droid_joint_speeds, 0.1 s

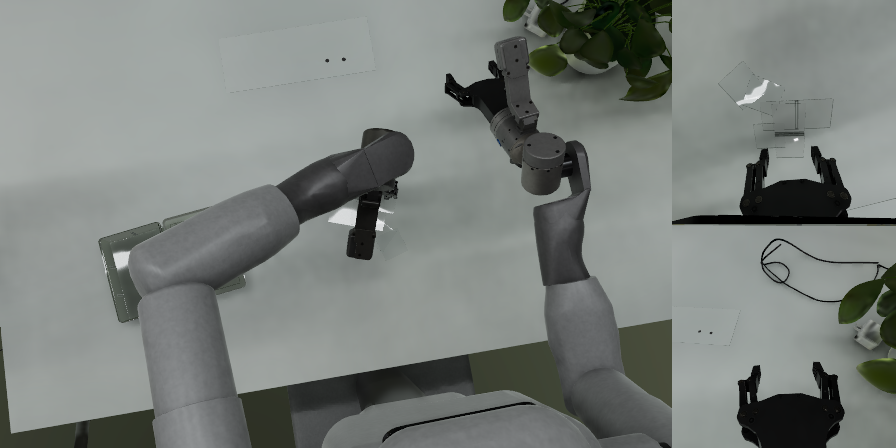R joints 8 7 -2 -86 4 40 8, 574 -217 114, 81 13 -58, 14 -99 -2, 72. L joints -74 7 110 -67 30 -38 -56, 407 -11 49, 0 0 -100, 31 95 0, 59. Camera 220 83 1131, 13 -2 -99, -16 -99 0

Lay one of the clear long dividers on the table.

[0.00, 0.00, 0.00, 0.00, 0.00, 0.00, 0.00, 0.00, 0.14, -0.06, 0.06, 0.17, 0.17, 0.00, 0.18, 0.19]
